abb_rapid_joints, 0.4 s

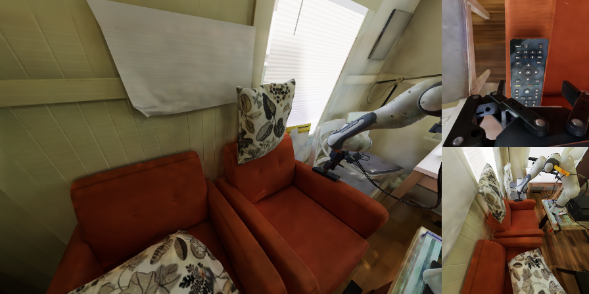R joints -28 44 -7 -106 10 149 -39, 506 -365 -69, -2 2 -100, 4 100 2, 87. Camera 256 663 548, 73 -45 -52, -50 -86 3
MoveAbsJ [-28.3,44.4,-7.4,-105.6,9.8,148.6,-39.2], vmax, fine, tool0;
g_MoveTo 87.4;

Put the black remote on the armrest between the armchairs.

MoveAbsJ [-28.8,49.3,-6.9,-102.9,10.1,152.2,-39.2], vmax, fine, tool0;
g_MoveTo 84.1;
